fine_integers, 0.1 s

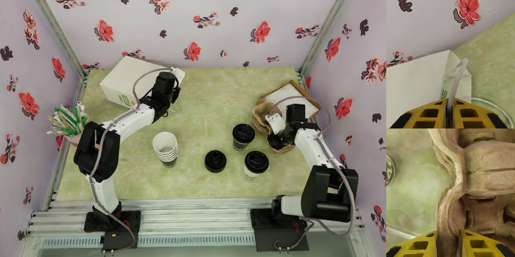R 289 -326 92, 37 6 -93, 42 -90 11, 15. L 506 101 201, 89 -5 -45, -28 -84 -46, 3. Camera -168 8 965, 51 0 -86, -2 -100 0
28926,-32625,9161,29737,6926,5938,1537,50559,10100,20115,-23707,7309,-14862,307

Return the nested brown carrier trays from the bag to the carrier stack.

27872,-32423,8078,30092,6959,5215,1186,50543,10116,20093,-23706,7308,-14854,0
